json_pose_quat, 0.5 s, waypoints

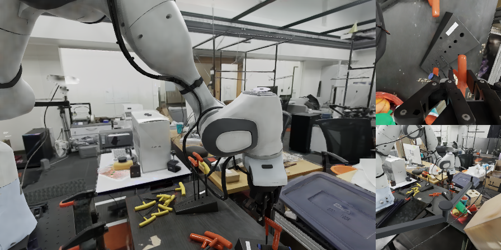R 572 -340 221, 20 3 -98, 98 -4 19, 25. Camera 162 -579 570, 56 81 -20, 82 -57 -2
{"arm": {"position": [0.572, -0.340, 0.221], "rotation": [0.057, 0.715, 0.692, 0.082], "gripper": 0.025}}

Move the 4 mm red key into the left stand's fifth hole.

{"arm": {"position": [0.576, -0.344, 0.219], "rotation": [0.073, 0.713, 0.693, 0.072]}}
